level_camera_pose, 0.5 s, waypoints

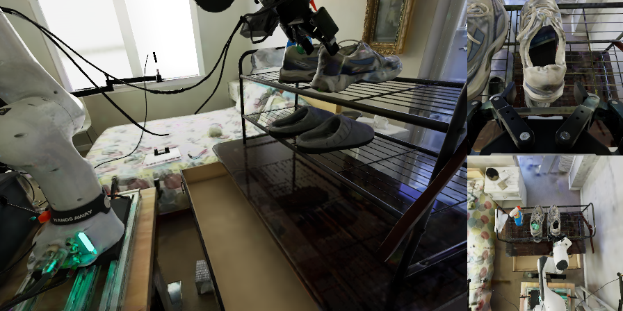R 209 35 590, 63 75 21, 31 1 -95, 85. Camera 444, -4 44 90, 100 9 0
R552509397563575521531501405085

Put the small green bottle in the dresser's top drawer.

R537496407552573544526535410045
